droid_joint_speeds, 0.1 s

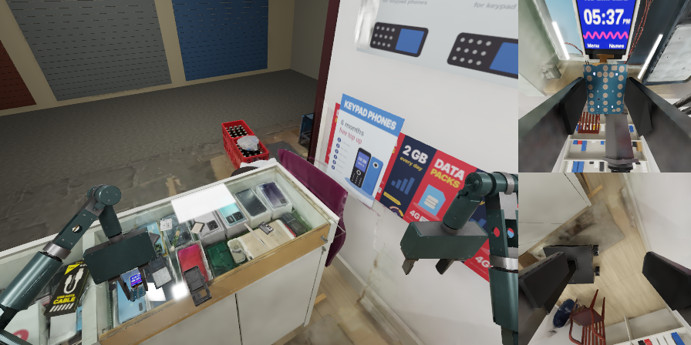R joints -71 72 101 -112 16 134 -5, 469 -430 102, -2 -2 -100, -1 -100 2, 80. L joints -113 -79 113 -92 -45 123 -67, 449 338 26, -39 -23 -89, 52 -86 -1, 38. Torso joints 216. Base. Camera 103 -2 694, 80 1 -60, 0 -100 0

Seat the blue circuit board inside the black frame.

[0.00, 0.00, 0.00, 0.00, 0.00, 0.00, 0.00, 0.00, -0.60, -0.15, -0.26, 1.62, -0.62, 0.23, 0.47, 0.62, 0.000, 0.000, 0.000, 0.00]
